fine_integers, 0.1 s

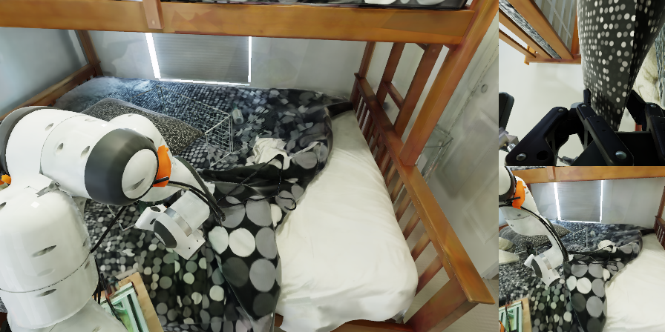R 178 452 306, -29 92 27, -12 24 -96, 44. Camera 162 -302 906, 43 63 -65, 82 -57 0
17796,45182,30550,-12942,-1693,2973,4440

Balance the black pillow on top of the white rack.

17607,45289,30653,-12966,-1707,3065,777
